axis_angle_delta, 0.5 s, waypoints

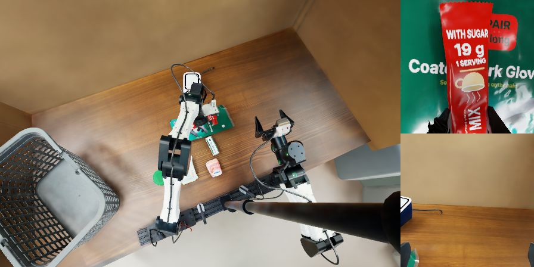R 244 -279 205, 99 -14 2, -14 -98 12, 101. L 394 -43 35, 0 -22 -98, -100 -4 1, 26. Camera 52 100 936, 30 -12 -95, -37 -93 0

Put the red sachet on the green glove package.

right position: 0.0 0.0 0.1; rotation: 0.00 -0.98 0.18 0.1
left position: 0.2 -0.1 1.6; rotation: -0.43 -0.85 0.31 0.8; gripper: 4.5
